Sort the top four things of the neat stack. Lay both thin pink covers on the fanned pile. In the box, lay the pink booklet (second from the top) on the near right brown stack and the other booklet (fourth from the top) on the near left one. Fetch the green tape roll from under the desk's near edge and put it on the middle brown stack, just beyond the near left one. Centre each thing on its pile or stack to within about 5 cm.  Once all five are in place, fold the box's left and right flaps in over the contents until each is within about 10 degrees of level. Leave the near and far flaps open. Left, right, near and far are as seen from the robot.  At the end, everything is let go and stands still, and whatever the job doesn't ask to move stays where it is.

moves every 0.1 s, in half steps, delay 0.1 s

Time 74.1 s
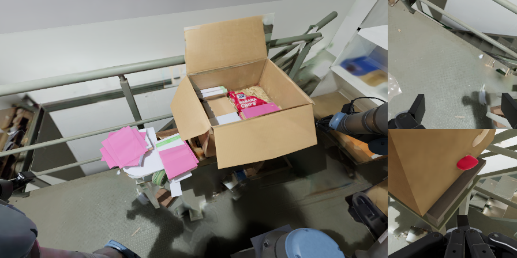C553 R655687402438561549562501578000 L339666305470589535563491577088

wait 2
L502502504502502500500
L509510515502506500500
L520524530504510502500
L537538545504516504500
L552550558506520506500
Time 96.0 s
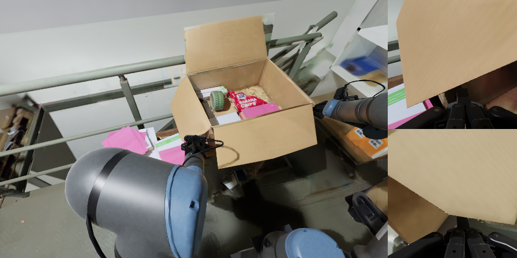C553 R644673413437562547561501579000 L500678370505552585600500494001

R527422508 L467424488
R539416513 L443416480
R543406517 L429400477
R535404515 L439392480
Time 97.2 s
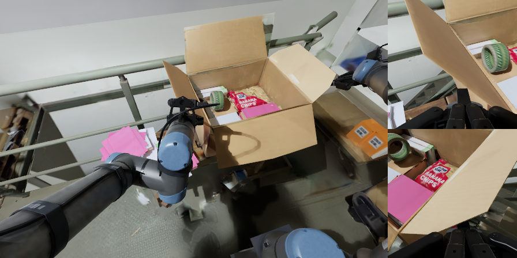C553 R646629415438562548561501579000 L494625367505552586600500494001

R477486490 L531496510
R477484490 L533496510
R477484490 L533496510
R477484490 L533496510
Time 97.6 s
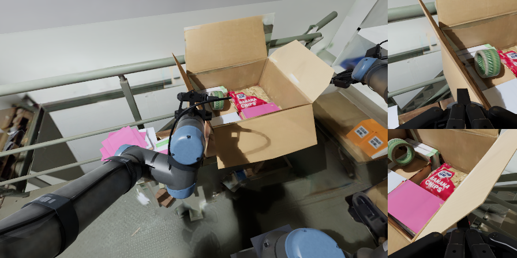C553 R642627413438562548561501579000 L500624369505552586600500494001

R477484490 L529496508
R475490490 L529500508
R471494490 L531502508
R469498490 L533504510
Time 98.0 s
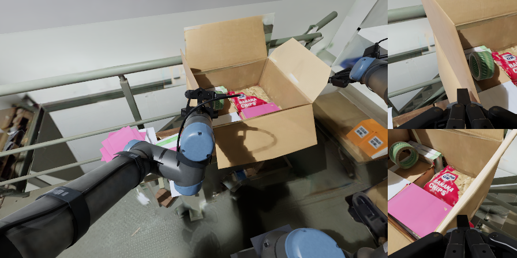C553 R637625411438562548561501579000 L505623371505552586600500494001

R469498490 L533502508
R469498490 L531504508
R469498488 L533504508
R475498490 L527504508
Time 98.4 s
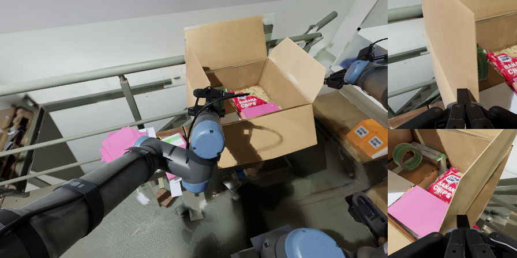C553 R631625409438562548561501579000 L511623373505552586600500494001

R475504490 L526506506
R475508492 L526512506
R471512490 L529516508
R473510490 L531516508
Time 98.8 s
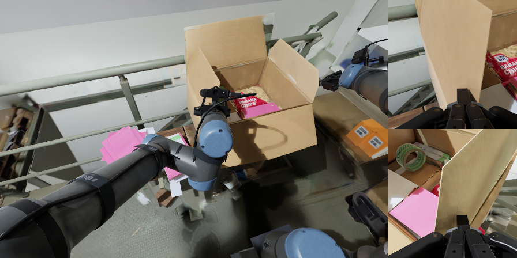C553 R627627408438562548561501579000 L516625374505552585600500494001

R471512490 L529514508
R473510490 L529514508
R471512490 L529514508
R473510490 L529514508
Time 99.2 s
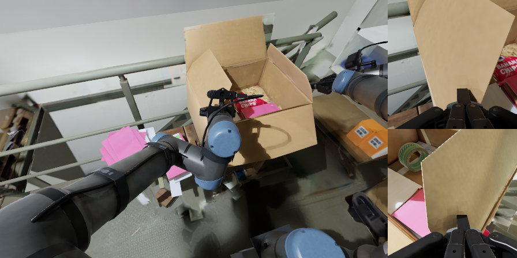C553 R622629406438562548561501579000 L521628375505552585600500494001

R473514492 L528516506
R476516492 L526520506
R476520492 L526522506
R476520492 L525524508
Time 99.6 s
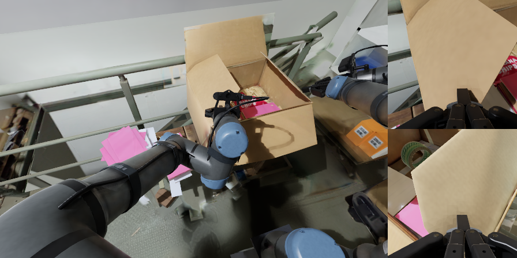C553 R617633405438562548561501579000 L525631376505552585600500494001

R476520492 L524522508
R476518492 L524522508
R480514493 L520518505
R484514495 L518522505
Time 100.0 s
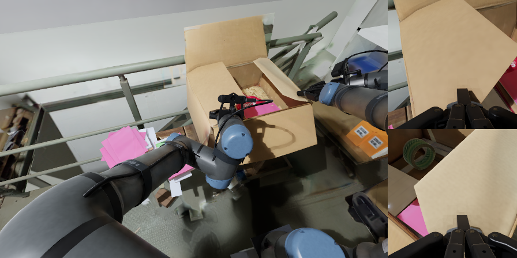C553 R613637403438562548561501579000 L529635378505552585600500494001

R488516495 L514526503
R488518495 L514532503
R488520495 L514532503
R488522497 L514532505
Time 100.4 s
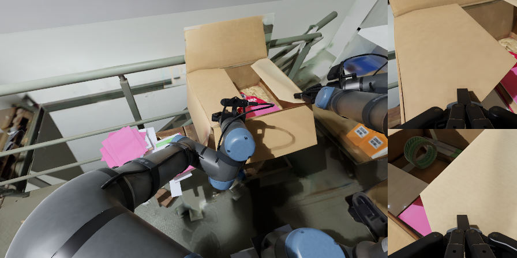C553 R611639402438562548561500579000 L532640378505552585600500494001

R490516497 L510522503
R496510498 L504512500
R500500500500500500500 L500500500
R500500500
